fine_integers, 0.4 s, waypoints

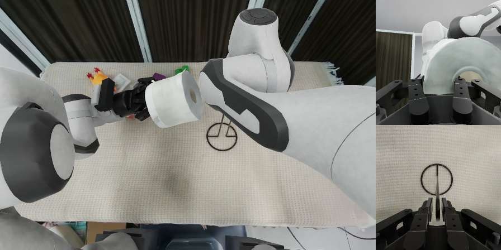R 471 -100 244, -5 -1 -100, -99 -10 5, 15. L 446 105 351, 9 -90 42, -99 -10 0, 32. Camera 123 5 866, 40 4 -91, 7 -100 -2
47133,-9962,24426,23044,-20778,-542,1543,44570,10457,35105,9406,-8433,14706,3202

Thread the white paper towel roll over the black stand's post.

47133,-9962,27926,23034,-20753,-553,4233,44658,10476,35061,9407,-8430,14696,17
